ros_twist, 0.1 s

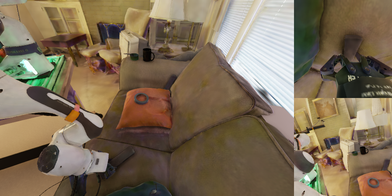R 253 -506 28, 34 9 -94, -32 95 -3, 51. Camera 355 -744 685, 28 68 -68, 93 -37 1

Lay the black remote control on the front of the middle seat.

twist: {linear: {x: 0.000, y: 0.000, z: 0.000}, angular: {x: 0.00, y: 0.00, z: 0.00}}
gripper: {position: 0.012}
